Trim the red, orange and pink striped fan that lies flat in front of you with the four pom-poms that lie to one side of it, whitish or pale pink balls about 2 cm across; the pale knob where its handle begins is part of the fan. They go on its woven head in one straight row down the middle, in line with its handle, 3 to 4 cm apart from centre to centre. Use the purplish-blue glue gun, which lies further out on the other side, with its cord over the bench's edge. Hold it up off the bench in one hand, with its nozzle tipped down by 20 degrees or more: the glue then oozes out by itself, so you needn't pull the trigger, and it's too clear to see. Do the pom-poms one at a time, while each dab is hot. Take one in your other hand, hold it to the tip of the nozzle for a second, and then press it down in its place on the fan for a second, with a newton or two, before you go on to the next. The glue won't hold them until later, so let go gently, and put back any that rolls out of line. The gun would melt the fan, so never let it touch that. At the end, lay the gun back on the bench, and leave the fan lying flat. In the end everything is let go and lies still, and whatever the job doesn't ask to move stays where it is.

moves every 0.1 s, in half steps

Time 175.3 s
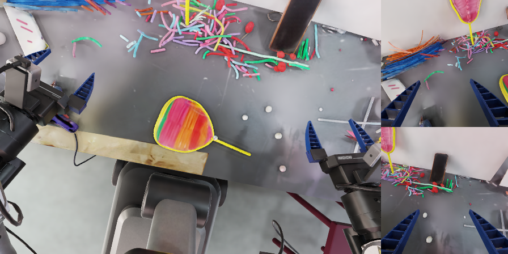C596 R599633244497556583600500504102e581582123 L445636278539557572588501452102e428597162

R484512502495488497460 L485512487496496501478
R468526503488476494460 L467524472494492501478
R464530502486472493460 L455534463491488504488e471474463
R468526503488474494466 L450538458491486504500e463468461
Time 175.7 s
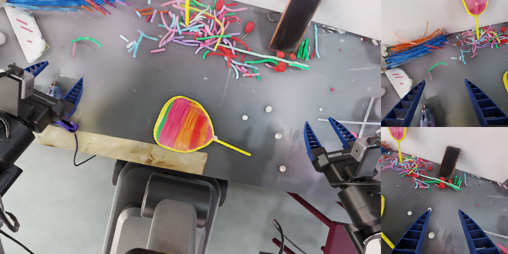C596 R593637244487562577598497519051e587581126 L438641273533561572591501458081e426594158

R474522502491480496479 L460536460491492504500
R474522504490480494492 L460536460490490502500
R470524503490478494500 L454534461490488502500
R472520504493480495500 L454534461490488502500e470470476
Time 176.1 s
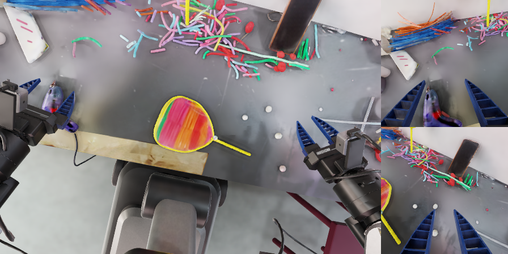C596 R587642245478568570594495534037e593580131 L429648265526566570594500465081e424590152

R472522502491480496500 L455532463492488502500e464468477
R470524503488476494500 L455540457489490505500
R474520504491478496500 L458536460490490502500
R474520504491480496500 L457532463493490504500
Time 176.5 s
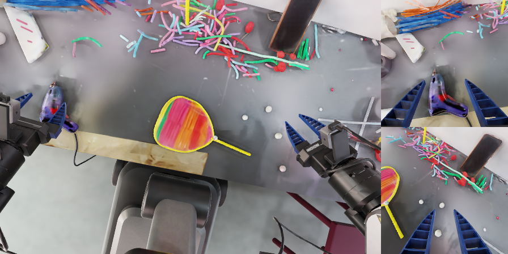C596 R582646245470573561587495548037e597580138 L421655257520571568596500472081e420586148

R472524502490478494500 L452536460491488504500e482478485
R472520504492478494500 L457532463490488502500e479478488
R468524503488476494500 L478520476494496501500
R462530502486472493500 L494506493
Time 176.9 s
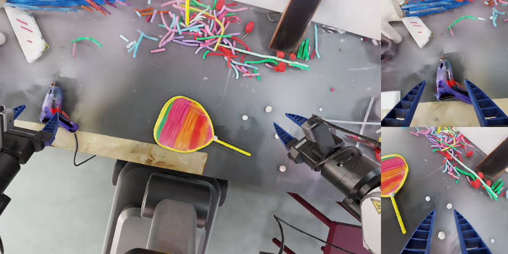C596 R575652245464579550578496563037e600581146 L414660251515574565598500478081e417583146

R462528504488472492500
R468524505490476494500
R476518503493480495500
R486510503495488497500 Le485490499
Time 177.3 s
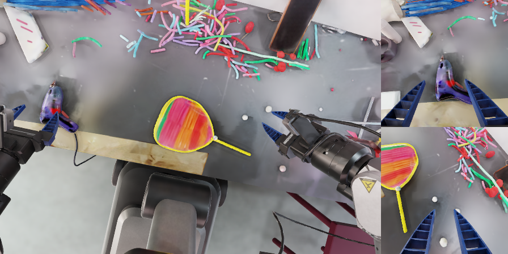C596 R570656246461583538567497574037e602582155 L414660252515574566598500478081e417583146

R488508503496490499500 Le484490500
R486510501496490499500
R486510501495492497500
R488510501495492497500
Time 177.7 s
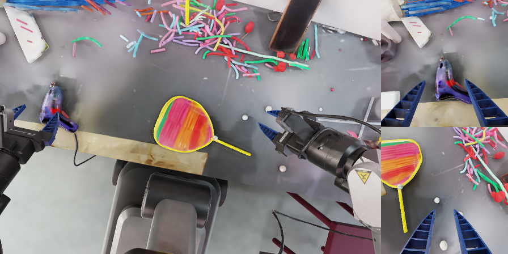C596 R567658246460585533562498579037e602582159 L414660251515574565597500478081e415582146

R490508500496492499500
R490506500498492498500
R490506502498494498500
R490508500498494498500
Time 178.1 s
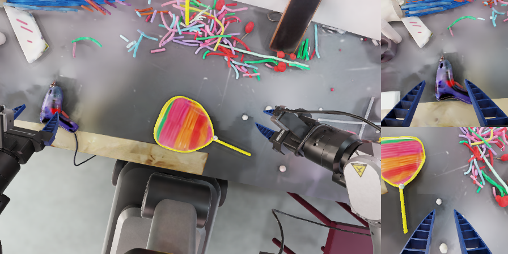C596 R566659246459586530558499581037e602582162 L414660251515574565598500478081e415581146

R494504501
Le490494500
Le490494500
hold
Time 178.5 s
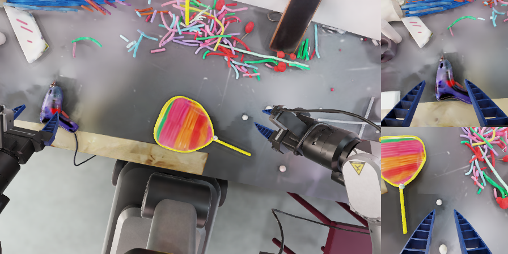C596 R565659246459587529557499582037e601583163 L414660251515574565598500478081e414581147

hold
hold
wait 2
R490524494 L499524504
R479546490 L498548509
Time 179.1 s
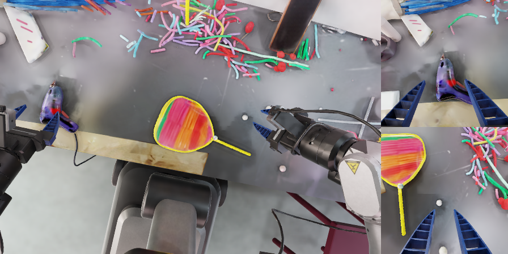C596 R564662246460587529557499582037e600584163 L413663252515574565598500478081e414582148

R474554492 L504552520
R477548499 L509544529
R481538506 L509530529
R484530512 L508522525
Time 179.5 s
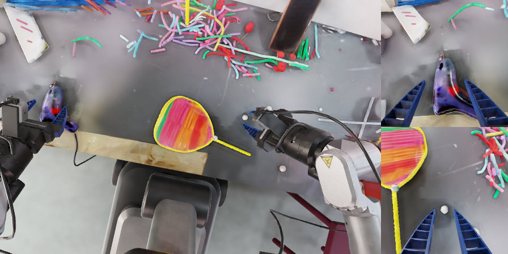C596 R560672246459587529557500582037e595587164 L414672256515574565598500478081e414586154

R490520508 L506516519
R493512506 L505510515
R497506505500500500470 L504504507500500500460
R499500504500500500470 L503500503500500500460
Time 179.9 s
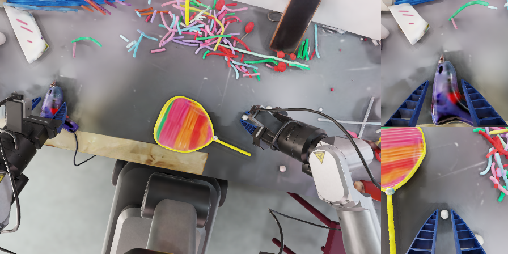C596 R559674247459587528557500582017e594588166 L415674258515575565598500478059e415588156

R500498502500500500483 L503498503500500500460
L501498504500500500460
L501498504500500500460
L500498502502500500460
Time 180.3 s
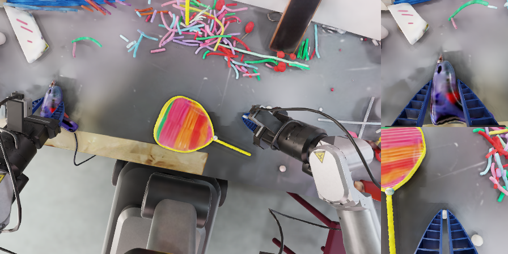C596 R559674247459587528557500582008e594588166 L415674258515574565598500478051e415588156

R498480502 L500474502
R495462503 L500454500
R493442506 L496430501
R491430504 L498416498
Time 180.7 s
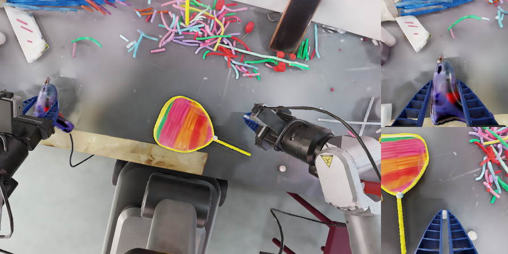C596 R557665247459587528557501582008e596587165 L415663258515574565598499478051e414586153

R495454505 L496446499
R501486504 L496484501
L497502497
hold
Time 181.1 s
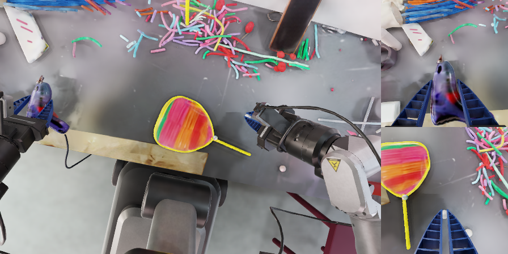C596 R557662248459587528557500582008e597586165 L415658258515574566598500478051e414584151

hold
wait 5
R473490500504496507500 L520488498497514507490
R449482499507492515500 L538478494497528513490
R432478499509490521500 L550474493497532515490
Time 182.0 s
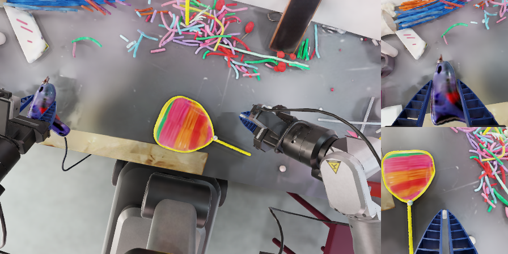C596 R550659248452583529553501585008e596587164 L419655257518576562594506466051e412583151

R428480498509490521500 L549478489497532515490
R454488498505494513500 L534486495498522509490
R450488497505492513500 L531488493498520509490
R436486498508490517500 L543484492497528513490
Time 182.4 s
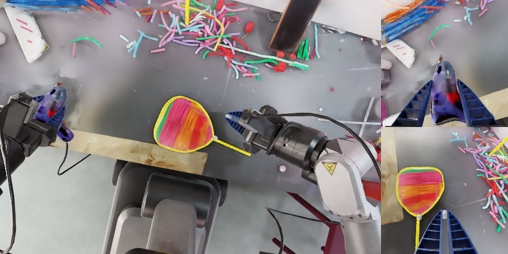C596 R539656248441575530547502588008e594589164 L427652256522579557585512449051e408581152

R452492496505494513500 L534488495498522509490
R452496496505494513500 L534490496500522510490
R436492498508492519500 L545488492497528513490
R450496497505494513500 L538488498498520509490
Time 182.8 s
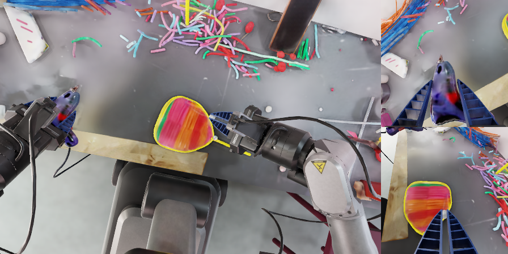C596 R528654247432567530542502591008e590591163 L434650254525582551574518436051e405580155

R452498496503494512500 L534490498500522508490
R436494498508490517500 L545494492499530513490
R451496499505492513500 L536494496500520508490
R452498498503494514500 L538494496498520509490
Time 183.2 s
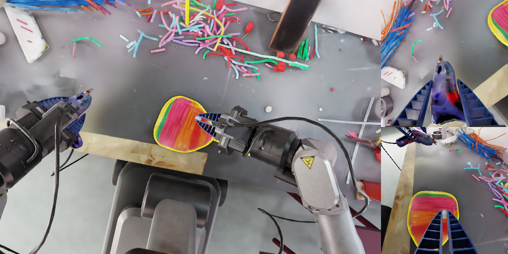C596 R518653247424559528537503593008e586593165 L441649253527585546562522424051e403580159

R436494500508490519500 L545496492497528513490
R451496499505494513500 L538494498500522508490
R451498499505494511500 L538496496498522509490
R434496500508490517500 L547496491497530513490
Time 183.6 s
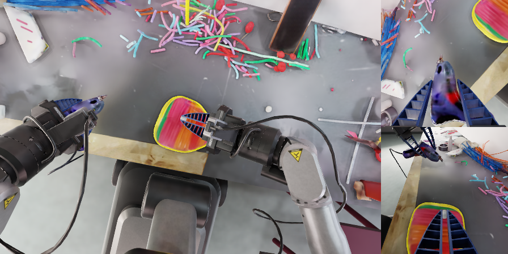C596 R507653246417549527531501595008e580595166 L448649251527588539545524414051e401582165

R451496499503494514500 L539492500500522508490
R452496498503494514500 L536494498500520508490
R436494498508490517500 L545496492499528515490
R451496499505494513500 L540494495500522508490
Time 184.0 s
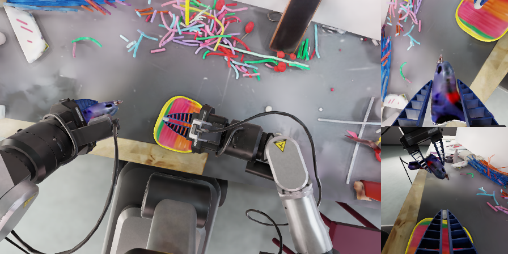C596 R496652246411539524526500597008e574597170 L456648250527590534528526408051e401584173

R481498498 L540494497500522508490
Re514496507 L547496491497530515490
Re516494509 L556492494499532513490e496506581
L547494498498528511490e491496580
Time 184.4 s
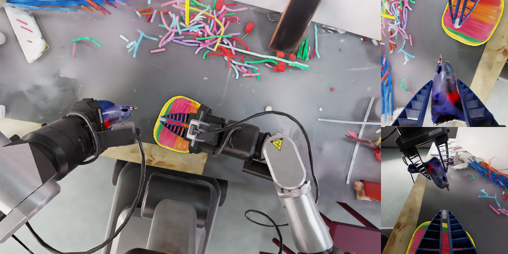C596 R495652246410537524526500597008e575597171 L465647248524593527508526404051e401586184

L534496496498524511490
L522496499499512504490
L518498498501510504490e493488543
L518500496499512506490e489482552
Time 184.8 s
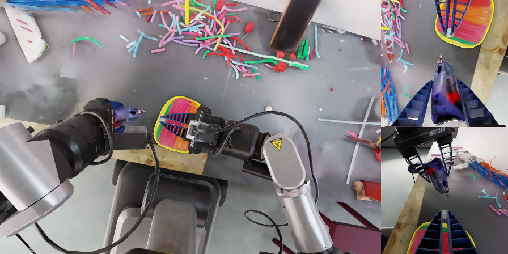C596 R495652246410537523525500597008e575597171 L470647247523594524497525403051e401585194

L518498498499512506490
Re514494507 L516498498501510504490
Re514494509 L514498499500508502490e494484538
L512498499498506502490e492478547
